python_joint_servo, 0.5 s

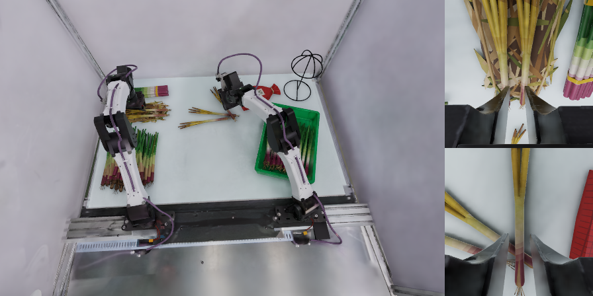R joints 27 140 120 -31 0 0, 535 -34 49, 56 29 -78, 45 -89 -1, 27. L joints 8 138 127 -64 -8 -82, 523 374 73, 24 17 -96, 97 0 24, 19. Camera -169 13 963, 45 -1 -89, -5 -100 -1
right.servo_j([0.463, 2.449, 2.093, -0.536, -0.003, 0.006])
right.gripper.move(0.027)
left.servo_j([0.145, 2.411, 2.215, -1.113, -0.142, -1.423])
left.gripper.move(0.019)

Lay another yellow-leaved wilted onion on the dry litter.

right.servo_j([0.465, 2.490, 2.097, -0.540, 0.004, 0.002])
right.gripper.move(0.026)
left.servo_j([0.148, 2.390, 2.217, -1.119, -0.144, -1.420])
